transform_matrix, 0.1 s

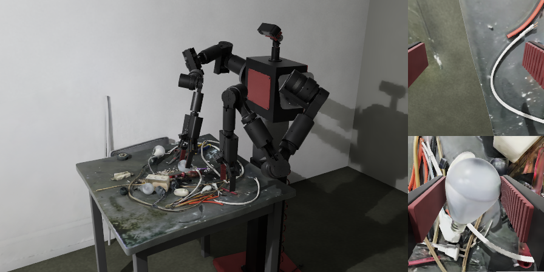R 463 185 125, 28 19 -94, 23 -97 -12, 51. L 372 453 132, -1 -3 -100, -3 -100 3, 86. Camera 939 1739 850, -32 -88 -34, -94 34 0
right matrix: 0.934 0.225 0.277 0.463 0.178 -0.966 0.186 0.185 0.309 -0.124 -0.943 0.125; gripper: 0.051
left matrix: 1.000 -0.026 -0.010 0.372 -0.026 -0.999 -0.027 0.453 -0.009 0.028 -1.000 0.132; gripper: 0.086

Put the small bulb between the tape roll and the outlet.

right matrix: 0.935 0.224 0.276 0.470 0.177 -0.966 0.188 0.180 0.309 -0.127 -0.943 0.124; gripper: 0.045
left matrix: 1.000 -0.027 -0.010 0.372 -0.027 -0.999 -0.028 0.453 -0.010 0.028 -1.000 0.132
